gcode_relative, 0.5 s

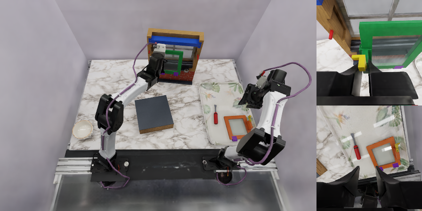R 261 -418 203, 46 -2 -89, -33 -93 -15, 37. L 526 24 229, 93 -18 -31, -18 -98 2, 12. Camera -167 47 949, 50 -1 -87, -2 -100 0

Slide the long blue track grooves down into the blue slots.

T1 G91 G1 X-29.8 Y-44.9 Z-35.9 A-4.3 B10.1 C7.0 S35.6
T2 G91 G1 X0.3 Y-0.1 Z0.1 A0.0 B0.0 C0.0 S0.0
